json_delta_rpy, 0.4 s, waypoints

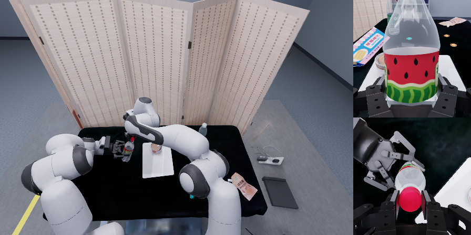R 574 234 278, -7 34 -94, 72 -64 -28, 28. L 563 277 148, 18 -92 -34, -98 -19 0, 56. Camera -60 -49 1156, 69 1 -72, 5 -100 4

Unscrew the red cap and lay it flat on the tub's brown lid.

{"right": {"position": {"x": 0.0, "y": -2.9, "z": 2.0}, "rotation": {"roll": 0.3, "pitch": -0.5, "yaw": 0.8}, "grip": 0.15}, "left": {"position": {"x": -1.4, "y": 0.9, "z": -2.7}, "rotation": {"roll": 0.4, "pitch": 0.0, "yaw": 0.1}, "grip": 0.47}}
